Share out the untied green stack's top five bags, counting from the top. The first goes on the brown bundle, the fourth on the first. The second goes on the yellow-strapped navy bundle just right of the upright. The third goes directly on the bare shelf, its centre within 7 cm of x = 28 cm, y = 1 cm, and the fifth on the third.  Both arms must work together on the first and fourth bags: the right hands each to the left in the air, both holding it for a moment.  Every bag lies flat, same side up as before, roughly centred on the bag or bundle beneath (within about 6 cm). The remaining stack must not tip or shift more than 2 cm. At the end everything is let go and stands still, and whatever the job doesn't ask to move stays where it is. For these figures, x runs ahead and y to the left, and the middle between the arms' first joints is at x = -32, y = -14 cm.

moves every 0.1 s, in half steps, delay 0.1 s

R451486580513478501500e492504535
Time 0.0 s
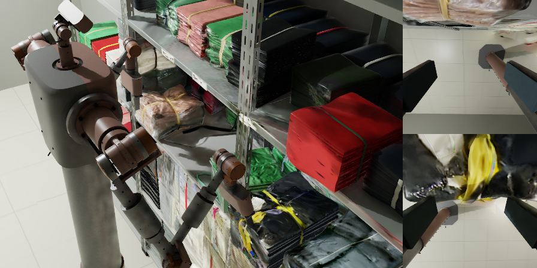C535 R534796550526595514555497416078e477787504 L422797726497600498555500416078e380782694

R327442738539426506500e472510608
R352448695531438503500e478506590
R299412697538424500500e470498607
R355436628526446500500e479498574
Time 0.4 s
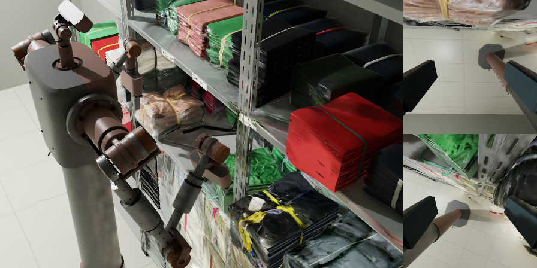C535 R503785589511589545585515449078e473788518 L422797726497600498555500416078e380782694

R364436598524452499500e478494564
R428466546512476500500e490496534
R467486519504488500500
hold
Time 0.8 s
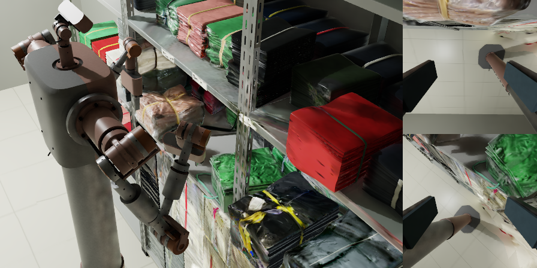C535 R485776603501583556594519470078e470787527 L422797726497600498555500416078e380782694

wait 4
R506502506499498497500e506498502
R521506523499496490500e518496502
R543514548498492477500e534492503
R563524569495486466500e548488502
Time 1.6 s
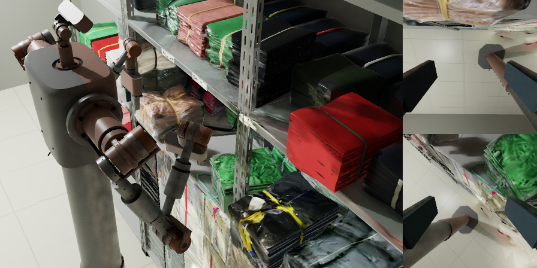C535 R490777607506583555595512473078e474786527 L422797726497600498555500416078e380782694

R582532583494482458500e563482502
R600542589489482450500e573476501
R617548588485480441500e579470503
R631550581481478433500e581466499
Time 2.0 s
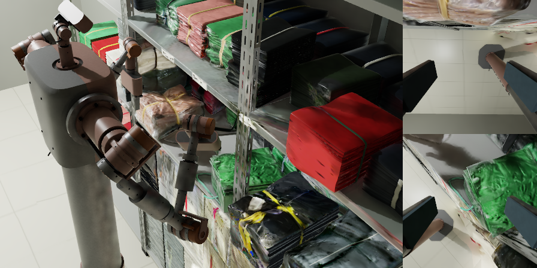C535 R513786628532579552594469489078e488781528 L422797726497600498555500416078e380782694

R643550570476476430500e579462498
R646546557474476429500e576458496
R646538543473476431500e571458493
R637528528473478438500e562460492
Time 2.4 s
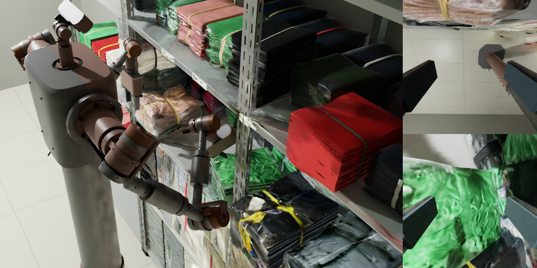C535 R539794639557567548571431511078e501775527 L422797726497600498555500416078e380782694

R618518516476482449500e551464494
R589510509480486461500e538472496
R553506503487492475500e523482498
R522502500495496490500e508492498
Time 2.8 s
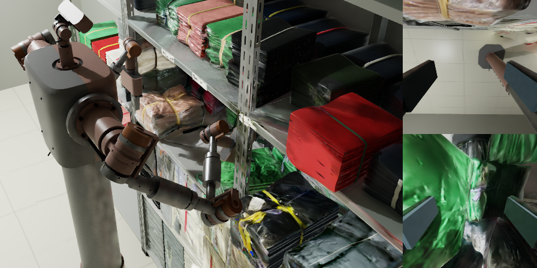C535 R557797641570554546547416528078e509769526 L422797726497600498555500416078e380782694

R504502500
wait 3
R501502498
R501504498
R500504500
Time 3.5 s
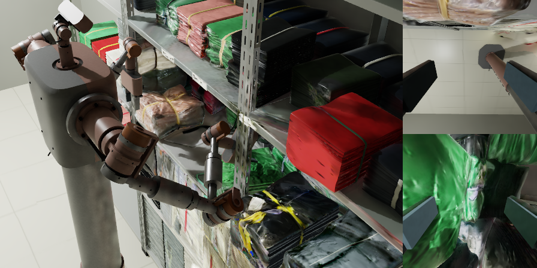C535 R558797642571554546546416528078e510769526 L422797726497600498555500416078e380782694

R500506500e483514504
R500506500e479516503
R499508497
R498506499
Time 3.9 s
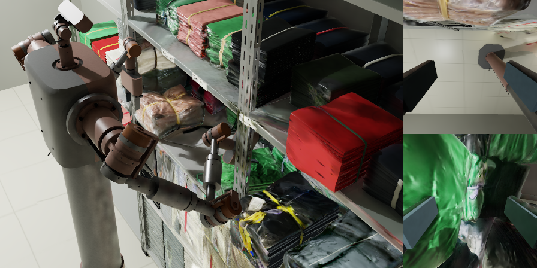C535 R559797641571554546545416528078e508770525 L422797726497600498555500416078e380782694

R500506500
R500506500
R500506500
R500506500
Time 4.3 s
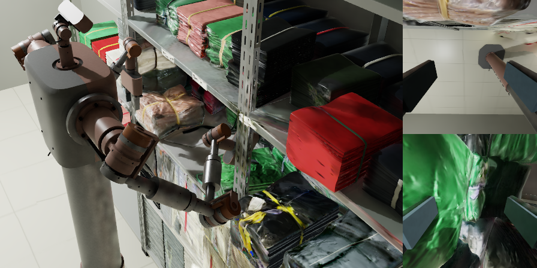C535 R559798641571554546545416529078e507771525 L422797726497600498555500416078e380782694

R500506500e489508502
R498506499e486508503
R498506499
R500506500
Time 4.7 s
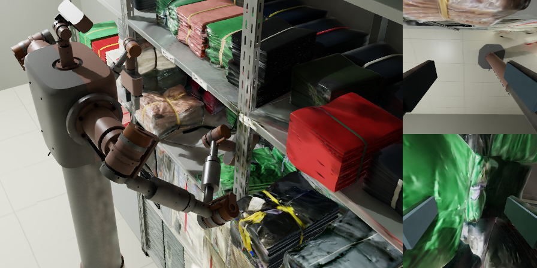C535 R559799641571553546545415528078e506772525 L422797726497600498555500416078e380782694

R500506500
R498508499
R498506499
R501506498
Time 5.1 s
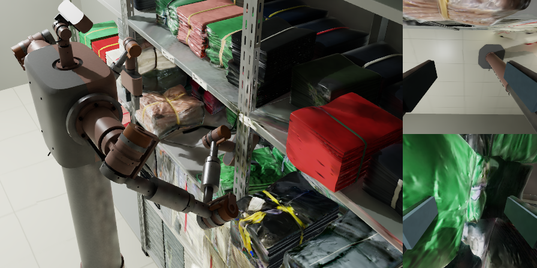C535 R559799641571553546545415528078e506772525 L422797726497600498555500416078e380782694

R500508500
R498508499
R500500500
hold
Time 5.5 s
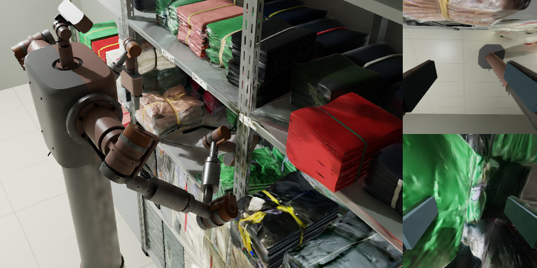C535 R559800641571553546544415528078e505772525 L422797726497600498555500416078e380782694

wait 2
R498506499
R497508498
R486506496
R475506494
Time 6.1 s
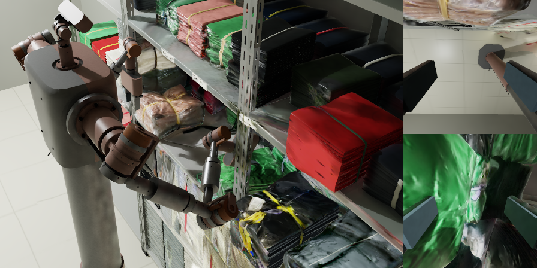C535 R559800641572552546544415528078e505773525 L422797726497600498555500416078e380782694

R469506492
R473504494
R473506494
R471506493
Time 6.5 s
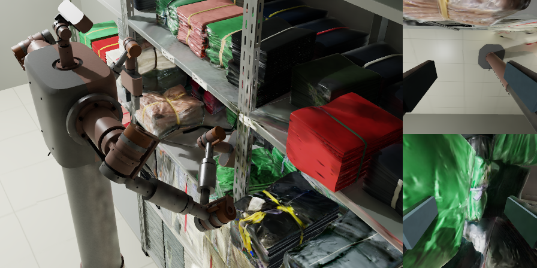C535 R554799640572552546544415528078e503774524 L422797726497600498555500416078e380782694

R468506491
R475506494e480514494
R483506496e482512498
R485508498
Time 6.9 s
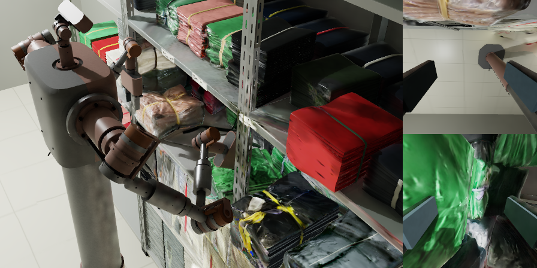C535 R550799639572552546544415527078e500776523 L422797726497600498555500416078e380782694

R450480485502496497492
R417452473507492493492
R403438469509488489488
R406436469508490488490
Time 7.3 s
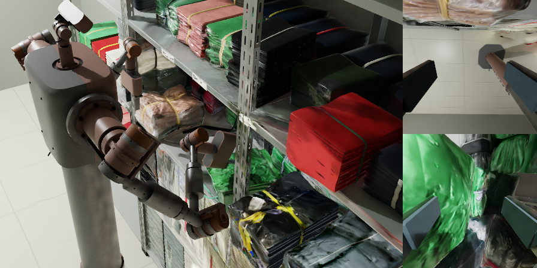C535 R535792635571548551540412526066e497779519 L422797726497600498555500416078e380782694

R406436469508490488488
R404434472509490489490
R405434470508490491487e454524483
R405436470508490491490e448526486
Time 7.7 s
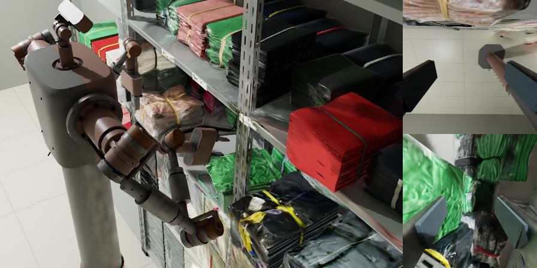C535 R517780628571539558530408525049e492782515 L422797726497600498555500416078e380782694

R442462482508494495500
R482488495
hold
hold
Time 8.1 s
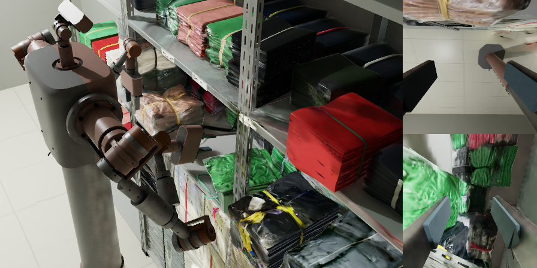C535 R509774626570536561528407523046e487785513 L422797726497600498555500416078e380782694

hold
L502502504e497500501
L509504513508502498500e494502501
L517506525517502496500e489504502
L527508536523504493500e483506504
L535508549530508493500e480506506
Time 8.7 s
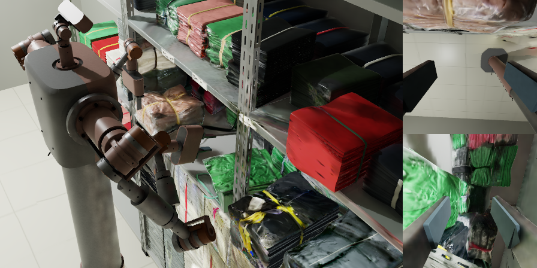C535 R509774626570536561528407523046e487785513 L425798731501600508554507416078e378783694

L544504557538512493500e476506508
L551498561543516492500e470508510
L560490562549522491500e466508509
L569480558554528489500e463508510
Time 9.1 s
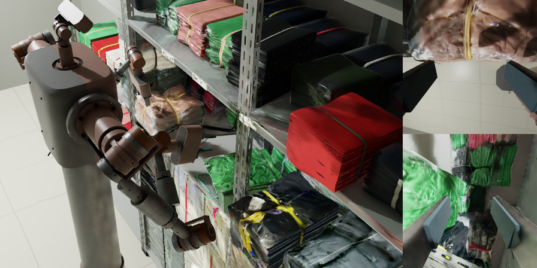C535 R509774626570536561528407523046e487785513 L436797744510592538546530416078e372784696

L579468548557532489500e461508509
L586456529559538490500e461508509
L594444505560544488500e460508508
L601438479561550489500e457506508
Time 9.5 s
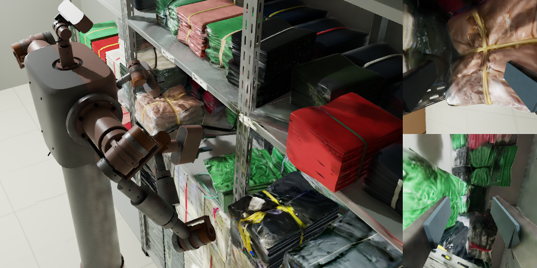C535 R509774626570536561528407523046e487785513 L454787751532567567529561426078e365786698

L603436447560554491500e459506509
L600438414558556492500e460504508
L593440384555558492500e461504506
L581448357552560493500e461502506
